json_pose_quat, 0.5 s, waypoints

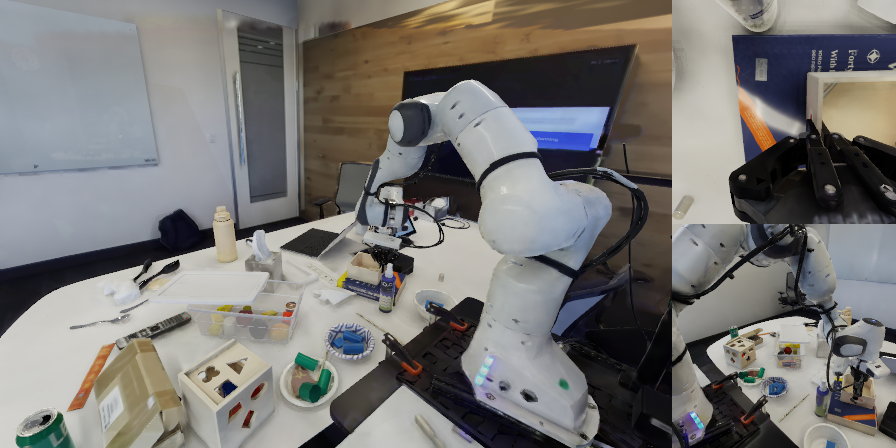R 538 -304 92, 2 1 -100, 93 37 2, 6. Camera -94 563 658, 68 -65 -34, -68 -73 3
{"arm": {"position": [0.538, -0.304, 0.092], "rotation": [0.005, 0.563, 0.826, 0.010], "gripper": 0.006}}

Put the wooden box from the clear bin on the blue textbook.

{"arm": {"position": [0.537, -0.303, 0.089], "rotation": [0.000, 0.564, 0.826, 0.006], "gripper": 0.025}}
